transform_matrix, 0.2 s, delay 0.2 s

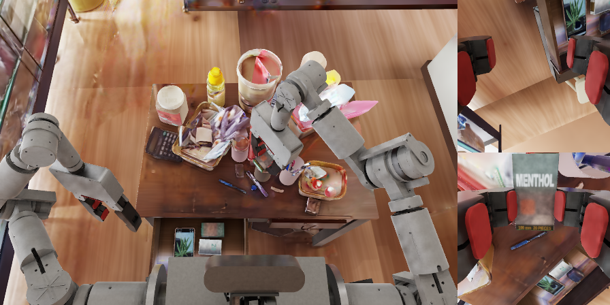R 467 -100 135, 5 -1 -100, -82 -58 -4, 57. L 249 393 136, -27 -14 -95, -34 -91 23, 106. Camera 14 46 1226, 40 -1 -92, 0 -100 1
right matrix: 0.577 -0.815 0.051 0.467 -0.816 -0.578 -0.006 -0.100 0.035 -0.038 -0.999 0.135; gripper: 0.057
left matrix: 0.903 -0.337 -0.266 0.249 -0.383 -0.913 -0.143 0.393 -0.195 0.231 -0.953 0.136; gripper: 0.106

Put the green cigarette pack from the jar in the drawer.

right matrix: 0.575 -0.816 0.053 0.468 -0.817 -0.576 -0.006 -0.099 0.035 -0.040 -0.999 0.137; gripper: 0.009
